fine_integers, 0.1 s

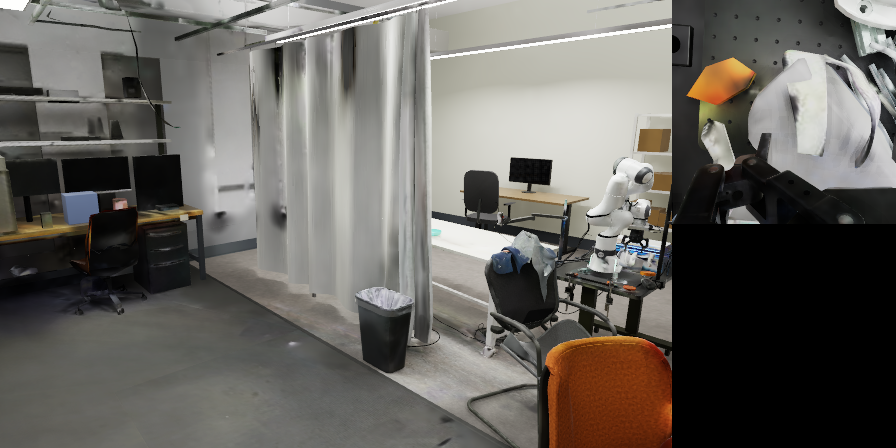R 262 -77 131, -25 -2 -97, -9 100 1, 88. Camera -3102 -1090 967, 62 75 -22, 77 -64 0
26215,-7672,13144,1325,-28877,83,8800

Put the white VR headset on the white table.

25566,-7456,11380,1458,-28784,191,8372
